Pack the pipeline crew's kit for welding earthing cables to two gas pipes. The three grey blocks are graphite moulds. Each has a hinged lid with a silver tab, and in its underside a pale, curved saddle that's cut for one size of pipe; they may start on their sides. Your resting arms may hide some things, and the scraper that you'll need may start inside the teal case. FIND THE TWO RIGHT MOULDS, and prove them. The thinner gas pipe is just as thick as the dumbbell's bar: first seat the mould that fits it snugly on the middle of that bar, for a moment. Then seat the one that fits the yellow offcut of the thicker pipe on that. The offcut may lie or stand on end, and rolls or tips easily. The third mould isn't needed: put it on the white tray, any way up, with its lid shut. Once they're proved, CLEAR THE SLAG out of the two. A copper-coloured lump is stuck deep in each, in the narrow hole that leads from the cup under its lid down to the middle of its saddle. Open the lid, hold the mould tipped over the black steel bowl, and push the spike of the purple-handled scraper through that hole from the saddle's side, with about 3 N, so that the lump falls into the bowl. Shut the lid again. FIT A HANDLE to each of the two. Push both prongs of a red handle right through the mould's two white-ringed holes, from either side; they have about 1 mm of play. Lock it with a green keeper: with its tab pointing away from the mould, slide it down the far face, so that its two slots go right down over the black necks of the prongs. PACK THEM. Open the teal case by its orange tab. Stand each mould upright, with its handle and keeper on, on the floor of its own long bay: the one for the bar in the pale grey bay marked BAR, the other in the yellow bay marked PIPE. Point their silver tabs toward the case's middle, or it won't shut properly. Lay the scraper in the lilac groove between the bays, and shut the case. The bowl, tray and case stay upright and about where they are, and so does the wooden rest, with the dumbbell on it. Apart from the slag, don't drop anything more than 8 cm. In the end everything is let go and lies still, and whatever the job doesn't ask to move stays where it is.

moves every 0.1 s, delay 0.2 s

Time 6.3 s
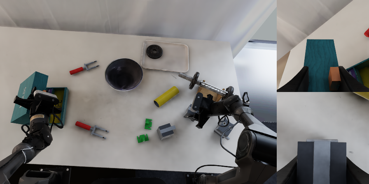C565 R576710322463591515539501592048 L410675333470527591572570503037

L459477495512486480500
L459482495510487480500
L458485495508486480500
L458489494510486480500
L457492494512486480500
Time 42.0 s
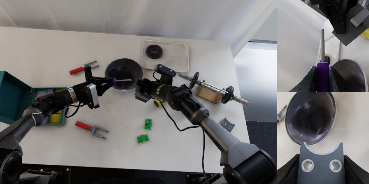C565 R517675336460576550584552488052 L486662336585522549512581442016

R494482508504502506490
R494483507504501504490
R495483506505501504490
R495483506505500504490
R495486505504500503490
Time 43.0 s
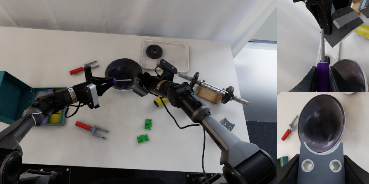C565 R515670340456571555578560484052 L486662336585522549512581442016

hold
hold
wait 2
L506506498500500499490
L511512496499500498490
L513514494
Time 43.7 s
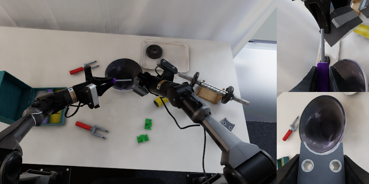C565 R515670340456571555578561485052 L486662336585522548512581442016

L512514492
L507508489
L501505486
L498502485
L498499483
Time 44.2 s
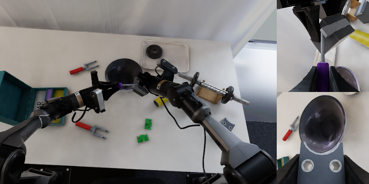C565 R515670340456571555578561485052 L492665332586520547513580441016

L501499478
L504501473
L509504471
L512507471
L515511475
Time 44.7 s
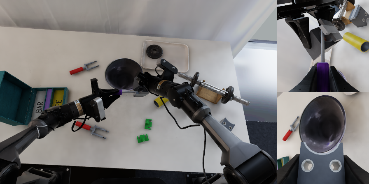C565 R515670340456571555578561485052 L493666324586521547513580441016

L517514478
L519517485
L520519490
L510519495
L500516497
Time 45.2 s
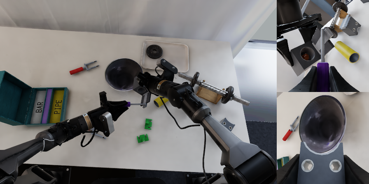C565 R515670340456571555578561485052 L502669314586520547513580442016

L486508496
L478503495
L476499494
L479494493
L487495494
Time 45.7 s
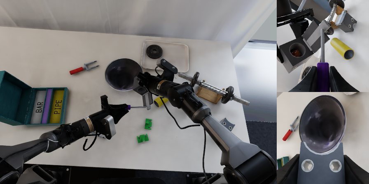C565 R515670340456571555578561485052 L500674313585522548513580441016

L489496495
L489497495
L488497496
L489497495
L489497495
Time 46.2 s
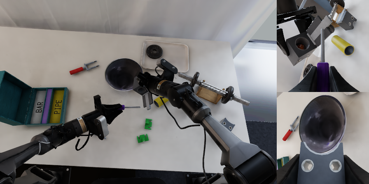C565 R515670340456571555578561485052 L495672313585522548513580442016

L489497495
L491498495
L495499496
L497499496
L497499497
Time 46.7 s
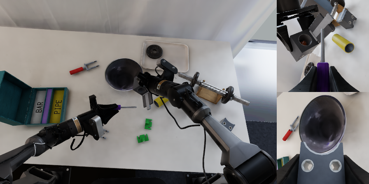C565 R515670340456571555578561485052 L491671312585521548513580442016

L497499497
L497499497
L498500497
hold
hold
